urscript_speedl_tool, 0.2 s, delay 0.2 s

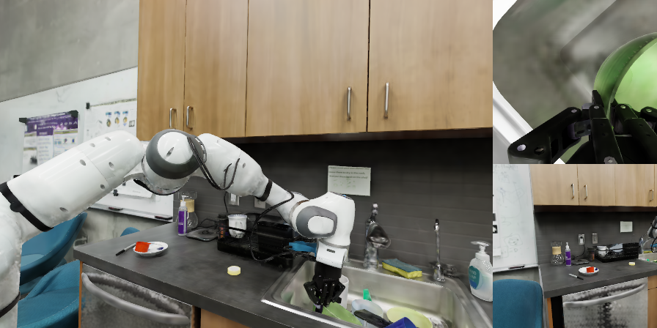R 222 418 697, -14 99 6, 93 11 36, 5. Camera 517, 0 0 100, 100 -2 0

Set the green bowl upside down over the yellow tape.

speedl(in_tool([0.029, -0.031, -0.212, 0.02, 0.01, 0.00]), a=5)
rq_move(255)
